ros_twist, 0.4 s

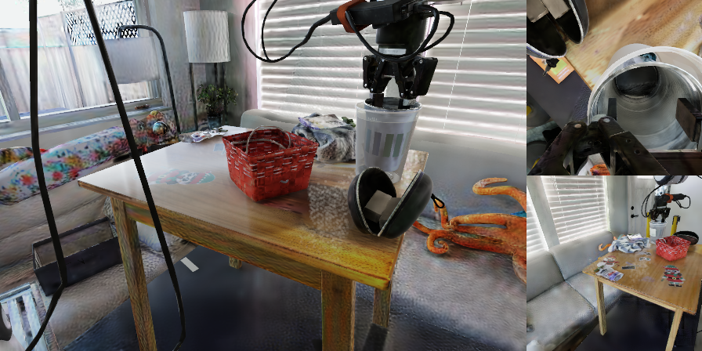R 653 -174 128, 0 1 -100, 31 95 1, 59. Camera 106 -439 248, 61 69 -39, 74 -67 -2

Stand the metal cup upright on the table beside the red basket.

twist: {linear: {x: -0.001, y: 0.000, z: -0.013}, angular: {x: 0.00, y: 0.00, z: 0.00}}
gripper: {position: 0.059}
